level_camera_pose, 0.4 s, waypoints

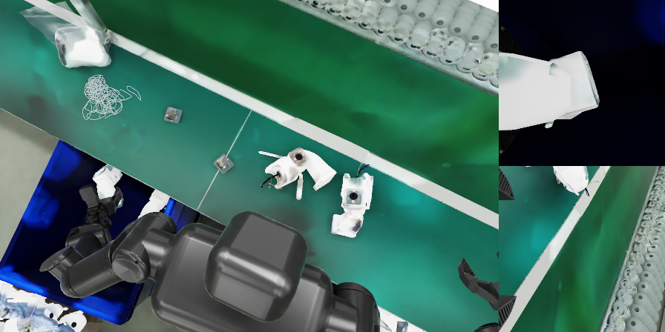R 586 934 -18, -16 58 80, 98 0 20, 94. L -573 1434 210, -15 78 61, 97 -2 26, 60. Camera 1554, 0 98 22, 100 0 0
R646734245484558580598500520094 L357859303485578561597498526060

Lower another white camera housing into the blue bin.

L356860304484578561597500525020
